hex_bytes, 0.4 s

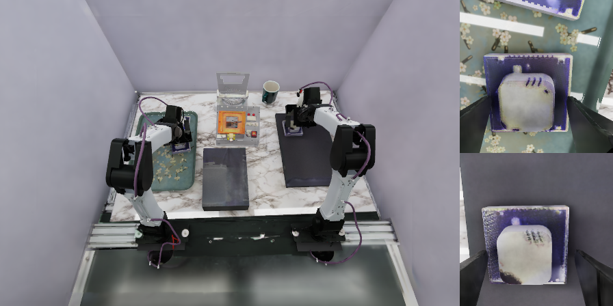R 326 789 609, -4 82 57, 100 1 5, 88. L -239 806 524, -12 83 54, 98 0 21, 76. Camera 851, 0 87 49, 100 0 0

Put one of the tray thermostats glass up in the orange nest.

8027F97FC7F07FE805016800800800800800800A25
